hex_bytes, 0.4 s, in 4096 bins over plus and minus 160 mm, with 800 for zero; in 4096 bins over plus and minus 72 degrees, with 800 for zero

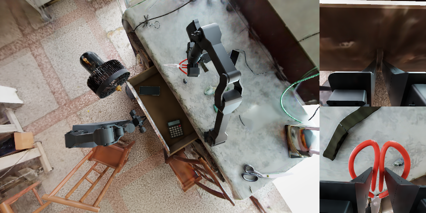R 186 610 297, 3 100 -1, -3 -1 -100, 18. L -105 848 -14, 72 54 43, 52 -1 -86, 6. Camera 937, 1 100 8, 100 -1 0

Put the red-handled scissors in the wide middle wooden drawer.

7FB8077E87F8803800FFF800800800800800800FFF
